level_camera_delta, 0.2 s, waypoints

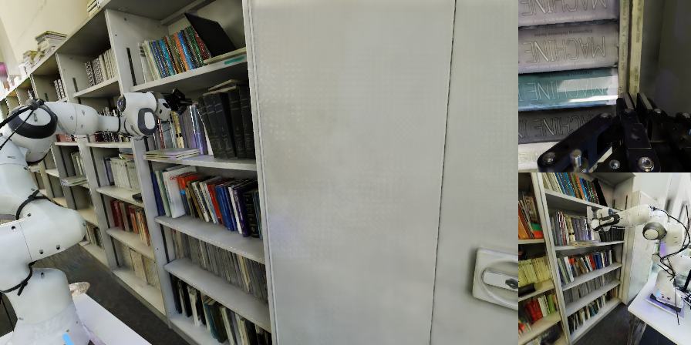R -343 -88 1326, 60 0 80, -1 -100 1, 11. Camera 621, -2 22 97, 100 9 0

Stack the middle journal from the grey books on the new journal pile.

R492500484501496501489
